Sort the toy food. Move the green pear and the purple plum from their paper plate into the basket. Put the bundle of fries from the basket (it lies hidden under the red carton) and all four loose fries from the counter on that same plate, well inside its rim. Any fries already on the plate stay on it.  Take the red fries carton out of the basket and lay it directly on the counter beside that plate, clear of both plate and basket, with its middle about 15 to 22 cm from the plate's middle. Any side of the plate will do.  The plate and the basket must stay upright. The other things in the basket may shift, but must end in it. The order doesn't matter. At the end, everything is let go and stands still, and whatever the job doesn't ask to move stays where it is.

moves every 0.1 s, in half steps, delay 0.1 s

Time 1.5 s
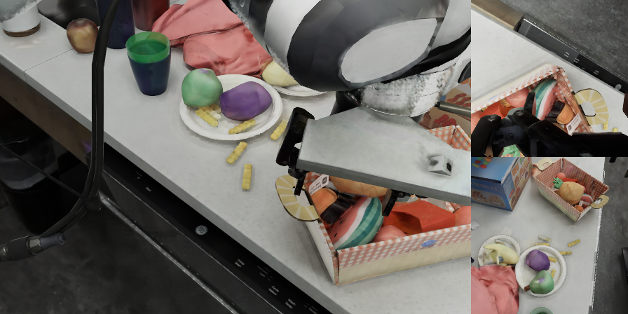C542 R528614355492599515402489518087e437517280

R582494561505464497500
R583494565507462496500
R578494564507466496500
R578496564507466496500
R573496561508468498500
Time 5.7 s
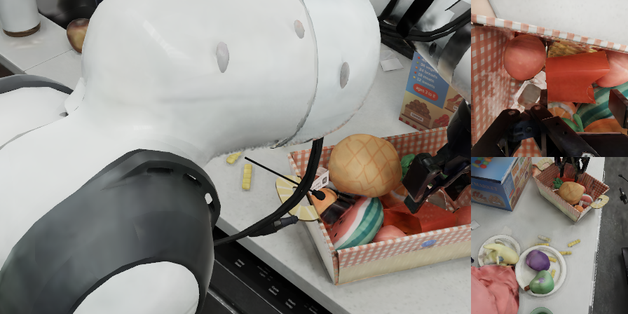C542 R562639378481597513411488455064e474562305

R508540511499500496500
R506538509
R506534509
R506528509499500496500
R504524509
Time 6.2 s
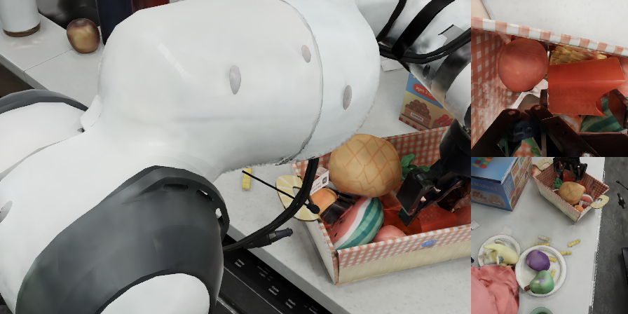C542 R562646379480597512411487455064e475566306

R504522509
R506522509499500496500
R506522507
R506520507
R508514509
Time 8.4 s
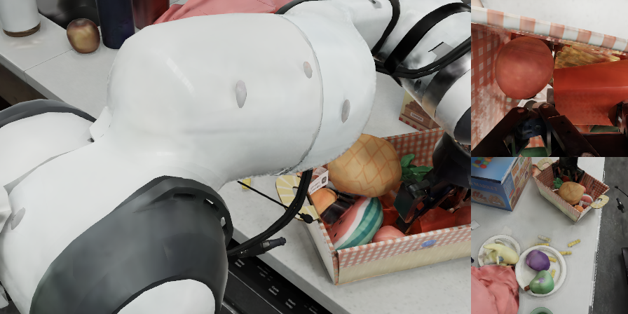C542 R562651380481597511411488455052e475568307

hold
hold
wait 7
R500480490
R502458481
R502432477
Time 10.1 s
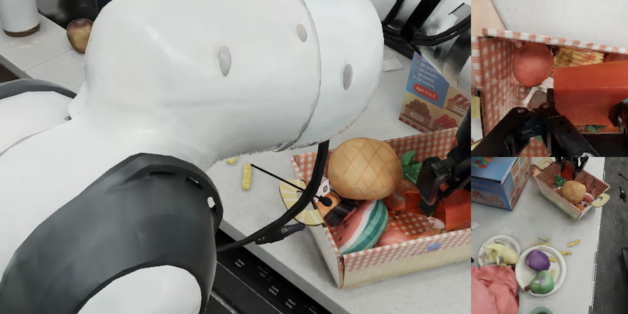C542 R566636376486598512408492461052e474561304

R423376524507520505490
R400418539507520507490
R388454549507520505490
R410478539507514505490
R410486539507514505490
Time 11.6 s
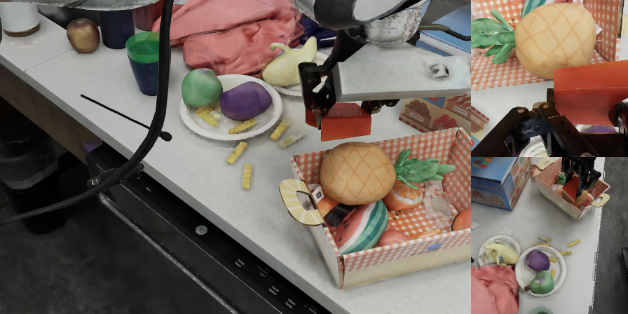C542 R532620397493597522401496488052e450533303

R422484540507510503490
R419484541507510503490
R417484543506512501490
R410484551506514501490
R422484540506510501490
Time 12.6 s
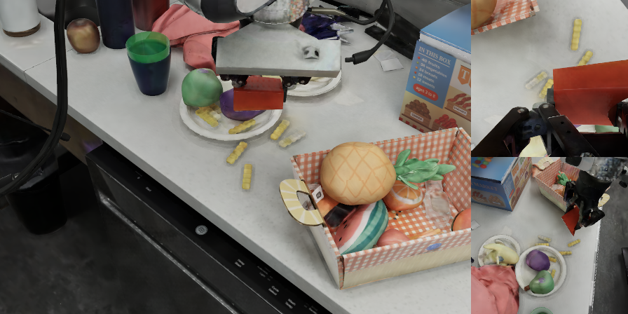C542 R507622414498596527400497503052e439528304

R423484542504512499490
R414486548506514499490
R426486539504510501490
R424486540504510501490
R425486542504512501490
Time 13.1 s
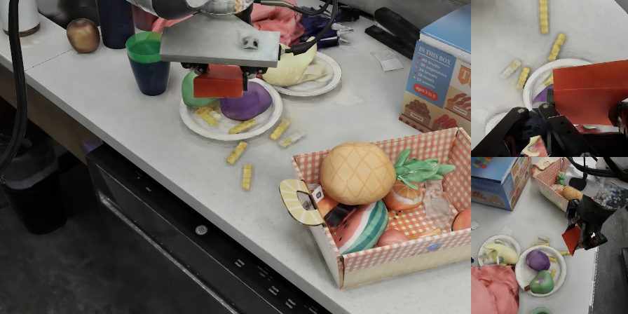C542 R494623422502596529401499510052e434528305

R418486549506514501490
R430486539504510501490
R427492541504512501490
R428496545504516499490
R421502553506520499490
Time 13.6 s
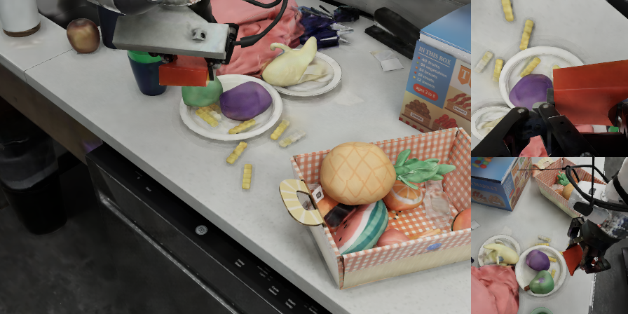C542 R482623430505595531402499518052e430528307

R435502544504516499490
R438514545504514499490
R442522548504512499490
R440532555504514499490
R450524547502510500490
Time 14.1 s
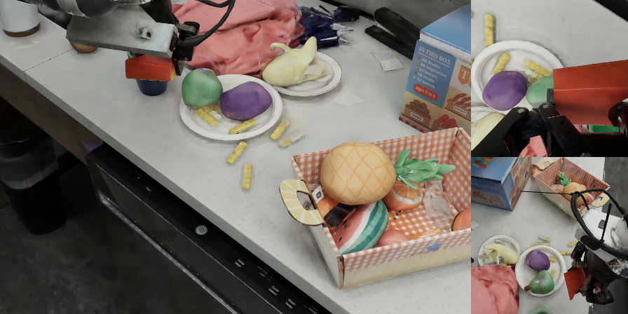C542 R470626437509594532404500527052e425529310

R457536548504512499490
R465546548504512499490
R464560552504514499490
R473548546504510499490
R475552548504512497490
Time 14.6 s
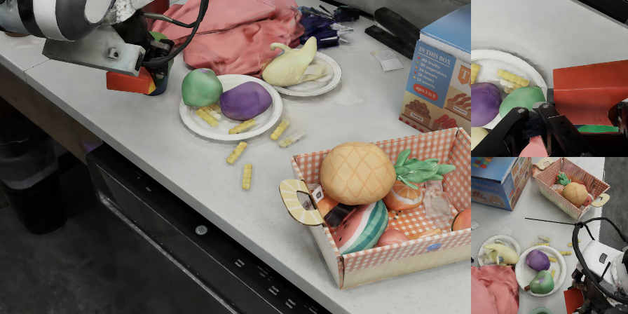C542 R461636442511594533406500533052e422533316

R479552547504514497490
R479552545504514497490
R484536540504510499490
R489532535502506500490
R494526530
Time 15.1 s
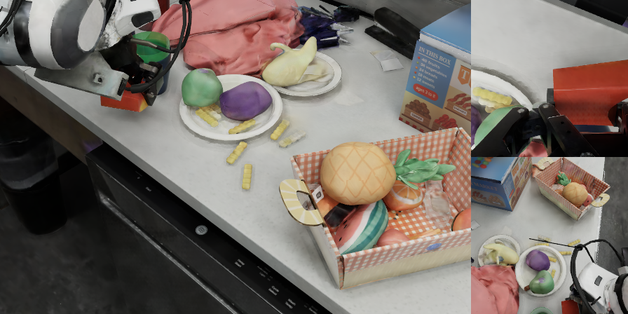C542 R457647446515593533408501539052e419539322

R495522527
R495516526
R493514524
R493512524
R492512522
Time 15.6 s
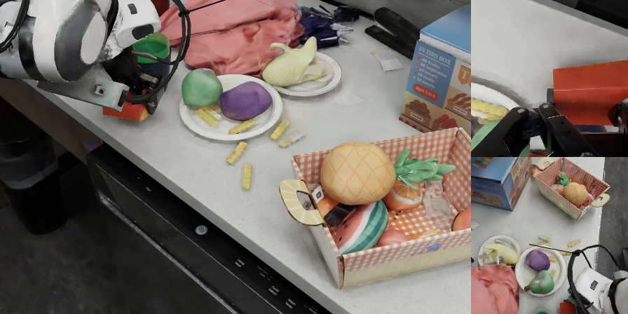C542 R457653447516593533408501540052e419542324

R492512522
R492512522
R492510522
R492506522
R492504520
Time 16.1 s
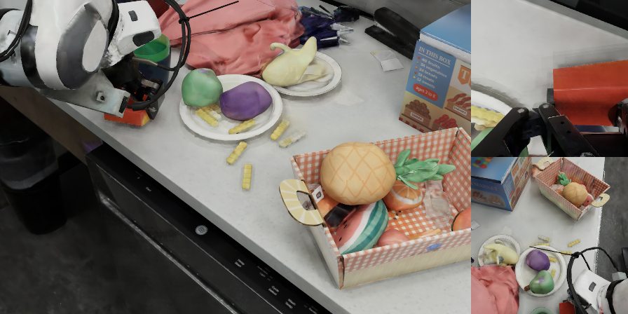C542 R457655448516593533408501540052e419544325

R491504518
R491504518
R491504518500502502518
R491504518500502502518
R491504516500502502518
R494502511500502502512
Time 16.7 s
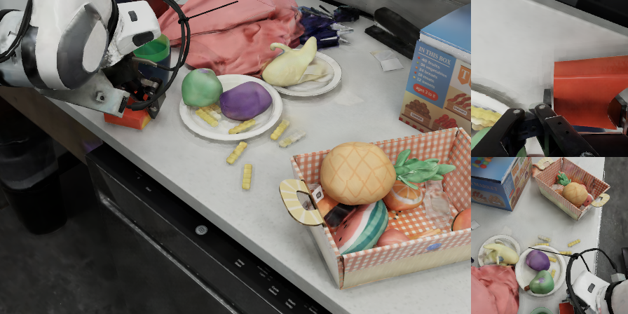C542 R457656449516593534409501540062e419545326

R495496507
R498494502
R500494498
R499496494
R499498494
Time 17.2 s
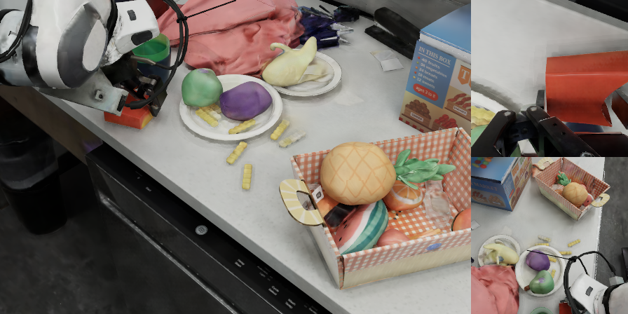C542 R456656451516592534409501541070e419546327

R499498494
R499498494
R499496496
R499496496
R499496496
R499496496
R499498496
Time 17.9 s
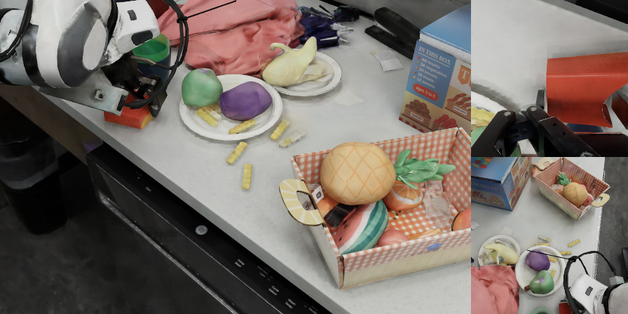C542 R456656450516593534409501541070e419546327

R499498496
R497500496
R497502496
R497502496
R499502496
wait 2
R496474489
R492446481
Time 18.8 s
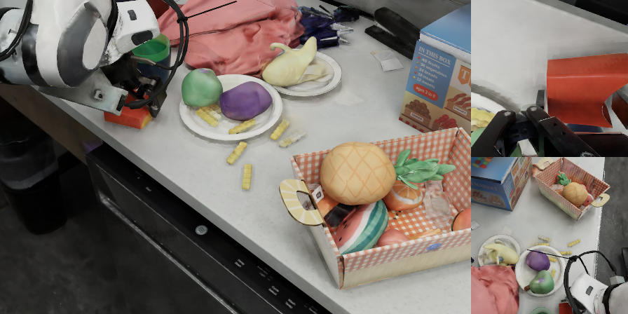C542 R456656450516593534409500541070e419545326

R498408468500502502500
R505380454
R532392457497512505516
R560416461493520507516
R580442472491526508514
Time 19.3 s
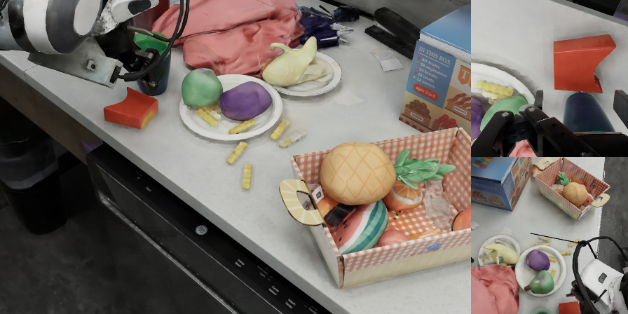C542 R458639446514593533410498544077e419537319

R565474487495520505505
R567482501495520505500
R571484510495524507500
R587478515496528509500
R573484520497522505500
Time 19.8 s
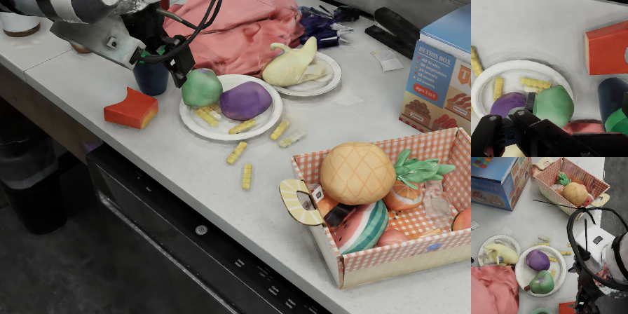C542 R470632440512595527418495556086e423534316

R580486523497522505500
R582486524497524505500
R591484526495526507500
R577488527497520505500
R573490528496520503500
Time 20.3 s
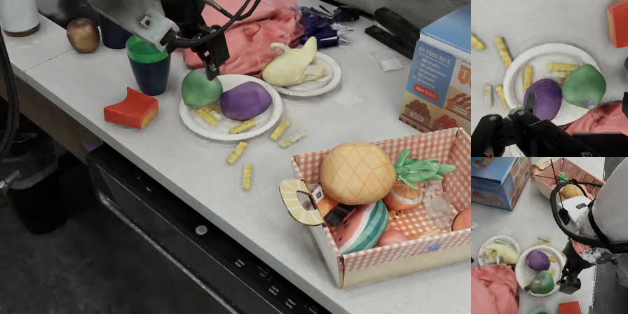C542 R484626439510597523427491568086e428536318

R567494527496520503500
R563494528496518503500
R559496527496516503500
R552498526498514500500
R542502526498512498500
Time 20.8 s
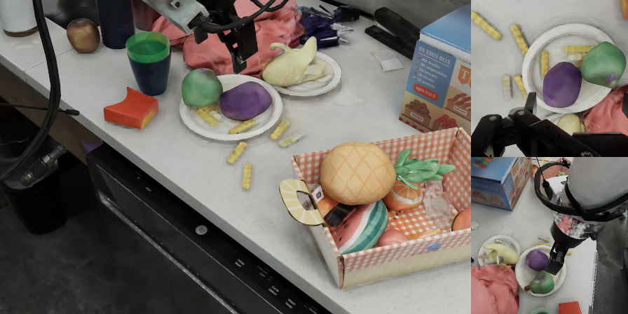C542 R494623439508598520435490575086e433541320

R536504525498510498500
R529504525498508498500
R531504522500508498500
R531502522500508498500
R533502520500508498500
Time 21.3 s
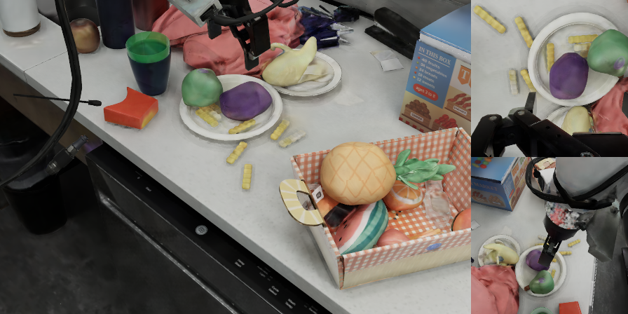C542 R499622439507598519438489578086e436545322

R528504519500508498500
R522506520499506496500
R516508519
R512510520
R510510518
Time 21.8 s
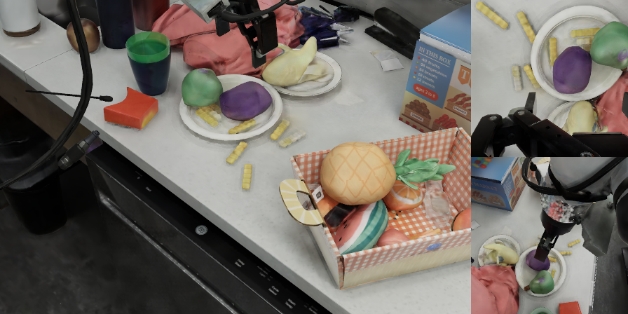C542 R501621440507598519440489579086e437546323

R511510516
R509506516
R507500515
R502496512
R499494506
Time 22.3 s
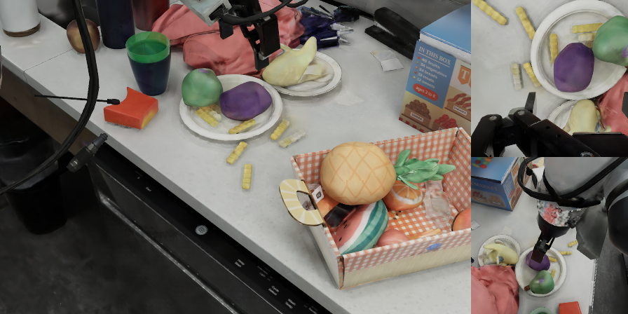C542 R502623441509598518441490580086e438549325

R500494500
R500496498
R499498496
R499500496
R499500496
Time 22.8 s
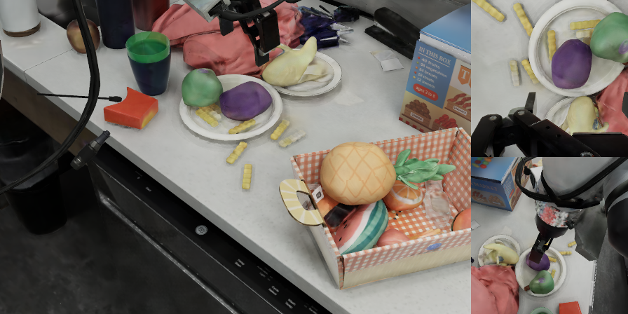C542 R503622442509598518441491580086e438550325

R499500496
R499500496
R499500496
R499500496
R499500496
R499500496
R499500496
R497500496
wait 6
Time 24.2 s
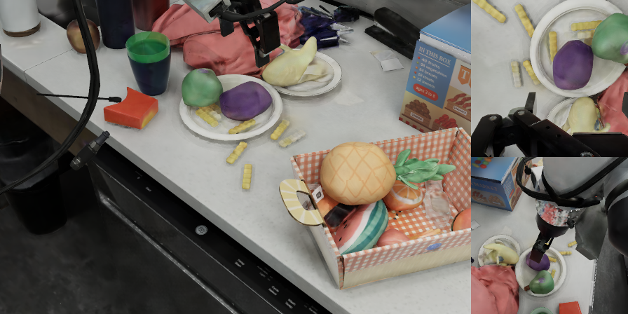C542 R503622442509598518441491580086e438550325

hold
hold
hold
hold
hold
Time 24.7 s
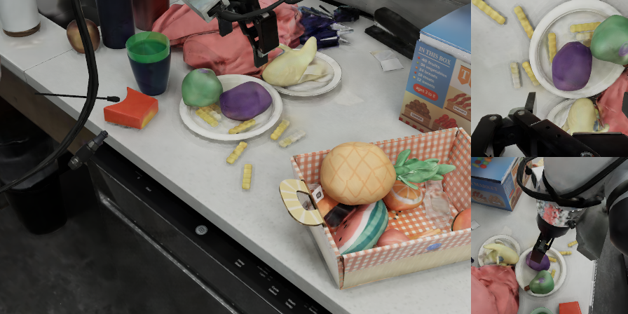C542 R502622441509598518441490580086e438550325

hold
R503522505500502500500
R502544512500504500500
R504570520502508502500
R506592527504512501500
R508588529504514499500
R510588529502512500500
R510578529502510500500
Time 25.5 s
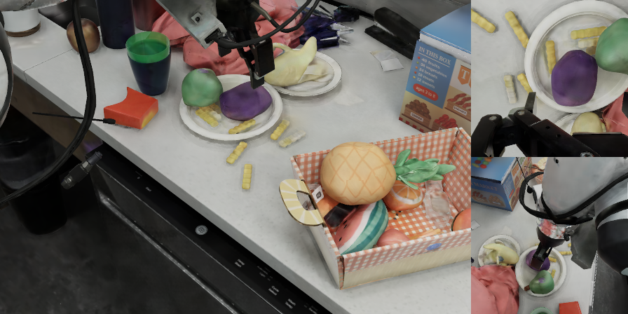C542 R501634443508598518444490582086e438553327

R511556526504508497500
R514548530504508497500
R514542530504506497500
R514540530504504497500
R514538528504504497500
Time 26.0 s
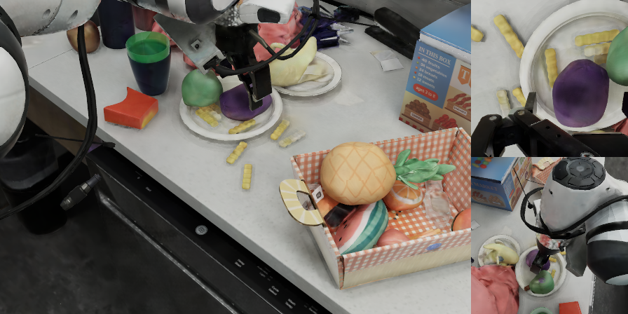C542 R501644444508598517446490584086e439558330

R516534527504504499500
R515530525504504499500
R515526525504504499500
R515526525504504499500
R513526526504504499500
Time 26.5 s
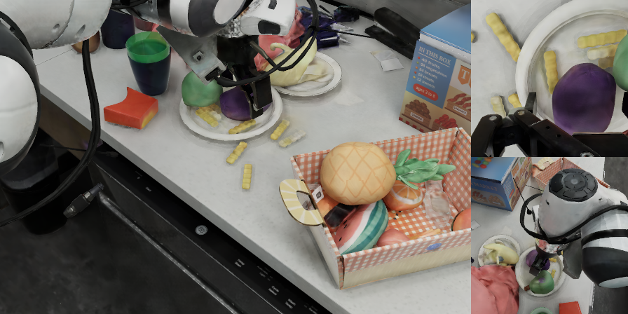C542 R502649445508598517446490584086e439562331

R513524526505504497500
R513518524505504497500
R513514522504504499500
R512508518
R512506518
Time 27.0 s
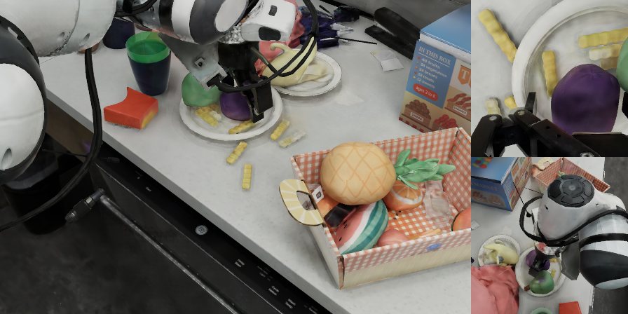C542 R502652446508598517446490584086e440564332

R509506516
R509508516
R507508515502504500460
R505502513502502500460
R502496512502500498460
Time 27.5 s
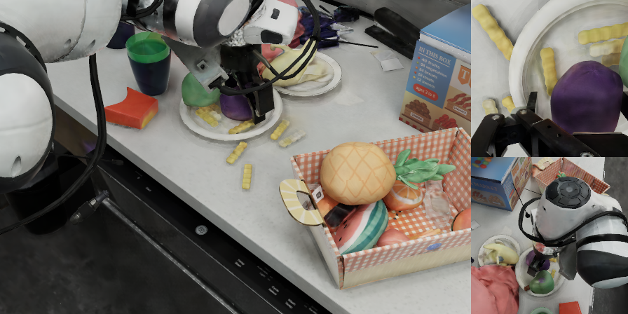C542 R503654447509598518447489584079e441566332

R501492506502500500460
R500492502500500500460
R500494498500500500460
R499498496498500500460
R497500495498500500460
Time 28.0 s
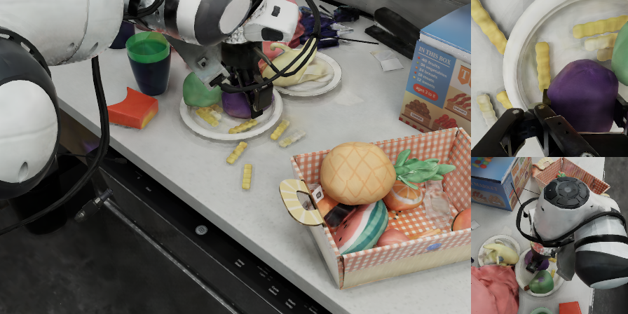C542 R504653449509598519448488584059e441567332

R497500496
hold
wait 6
R504472491
R507446484
R514418469500496498490
